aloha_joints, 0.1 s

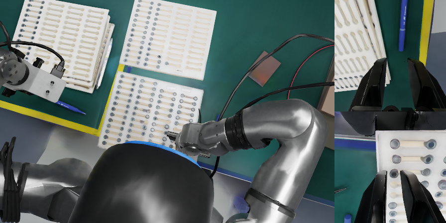R joints -104 -31 119 -33 -1 14 44, 125 -37 13, -13 0 -99, -6 100 0, 14. L joints -38 126 -55 -13 -16 -9 -56, 165 338 107, 0 10 -100, -99 11 1, 24. Camera 100 5 688, 16 5 -99, 28 -96 0
[-0.665, 2.205, -0.968, -0.227, -0.287, -0.157, -0.973, 0.29, -1.814, -0.540, 2.069, -0.583, -0.014, 0.246, 0.769, 0.18]

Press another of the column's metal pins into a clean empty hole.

[-0.665, 2.205, -0.968, -0.227, -0.287, -0.157, -0.973, 0.29, -1.814, -0.540, 2.069, -0.582, -0.015, 0.245, 0.768, 0.00]
